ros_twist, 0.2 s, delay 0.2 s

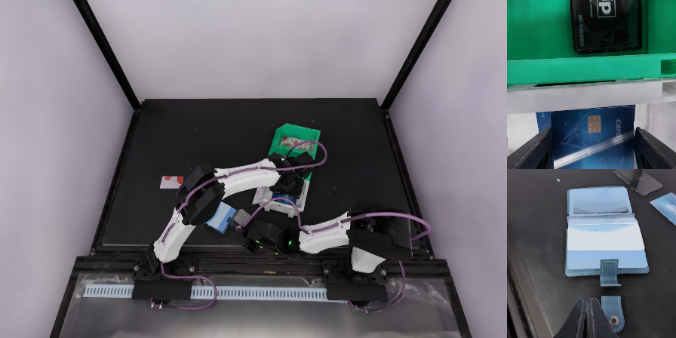R 120 66 72, 42 70 -58, 86 -51 0, 0. L 274 -102 65, 27 -15 -95, -32 -94 6, 53. Camera -182 -3 965, 51 3 -86, 2 -100 -2

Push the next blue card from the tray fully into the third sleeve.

right_twist: {linear: {x: 0.000, y: 0.000, z: 0.000}, angular: {x: 0.00, y: 0.00, z: 0.00}}
right_gripper: {position: 0.000}
left_twist: {linear: {x: 0.005, y: -0.003, z: 0.043}, angular: {x: 0.02, y: 0.01, z: 0.00}}
left_gripper: {position: 0.049}
